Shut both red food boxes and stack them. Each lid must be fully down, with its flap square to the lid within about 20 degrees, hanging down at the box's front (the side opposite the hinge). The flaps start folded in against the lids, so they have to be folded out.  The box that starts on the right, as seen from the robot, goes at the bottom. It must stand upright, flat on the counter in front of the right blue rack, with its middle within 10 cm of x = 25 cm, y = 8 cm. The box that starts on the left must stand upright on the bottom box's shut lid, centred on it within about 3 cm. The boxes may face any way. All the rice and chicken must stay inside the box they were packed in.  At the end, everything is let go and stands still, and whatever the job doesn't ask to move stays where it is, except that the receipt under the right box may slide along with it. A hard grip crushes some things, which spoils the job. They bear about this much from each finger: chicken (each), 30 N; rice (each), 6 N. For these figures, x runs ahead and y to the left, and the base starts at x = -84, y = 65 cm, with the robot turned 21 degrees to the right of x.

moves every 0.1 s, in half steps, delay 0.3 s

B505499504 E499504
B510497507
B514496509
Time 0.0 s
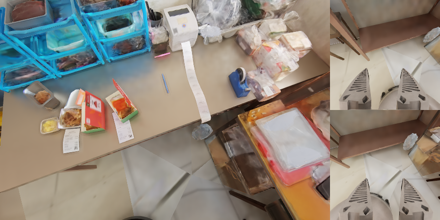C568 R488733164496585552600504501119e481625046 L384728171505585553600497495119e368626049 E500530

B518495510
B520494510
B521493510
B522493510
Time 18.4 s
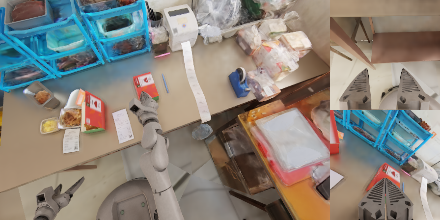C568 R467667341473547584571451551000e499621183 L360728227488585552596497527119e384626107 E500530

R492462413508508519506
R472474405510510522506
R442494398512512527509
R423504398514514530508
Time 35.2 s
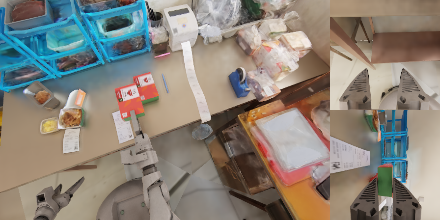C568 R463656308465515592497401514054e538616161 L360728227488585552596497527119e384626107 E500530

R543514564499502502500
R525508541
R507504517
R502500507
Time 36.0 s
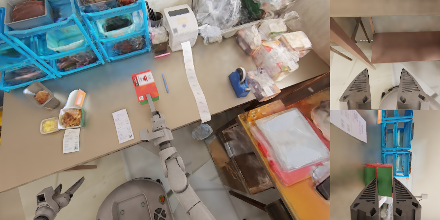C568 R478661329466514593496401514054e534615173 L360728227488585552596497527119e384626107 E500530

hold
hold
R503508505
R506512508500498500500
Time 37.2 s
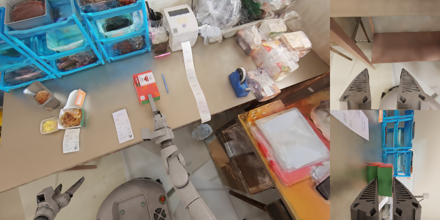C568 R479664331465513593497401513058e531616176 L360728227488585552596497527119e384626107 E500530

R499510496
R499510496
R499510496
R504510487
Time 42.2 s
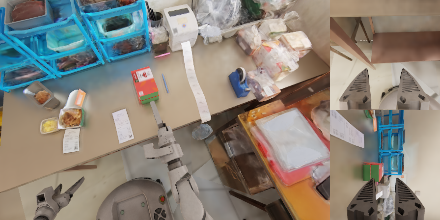C568 R485646311464514592496401513075e553603160 L360728227488585552596497527119e384626107 E500530

done
